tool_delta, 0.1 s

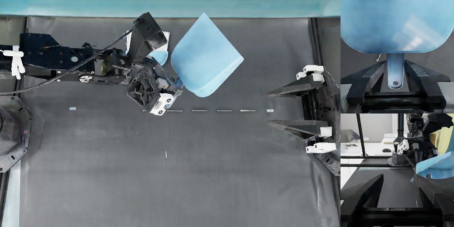R 176 520 162, -100 -3 -1, -1 0 100, 44. L 4 608 239, 74 67 8, 41 -35 -84, 24. Camera 815, -1 96 28, 100 1 0

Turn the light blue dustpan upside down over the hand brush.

R491502498499495500501 L484443522521477467476
